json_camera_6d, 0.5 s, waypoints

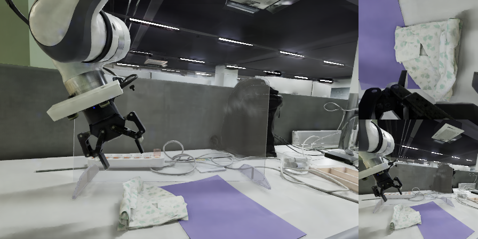R -134 102 442, 38 91 16, -91 40 -9, 89. Camera 291, 6 -99 -10
{"arm": {"position": [-0.134, 0.102, 0.442], "rotation": [0.151, 0.113, -0.982, -0.912, 0.400, -0.094], "gripper": 0.089}}

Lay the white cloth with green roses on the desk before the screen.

{"arm": {"position": [-0.132, 0.101, 0.441], "rotation": [0.151, 0.112, -0.982, -0.913, 0.398, -0.095], "gripper": 0.088}}
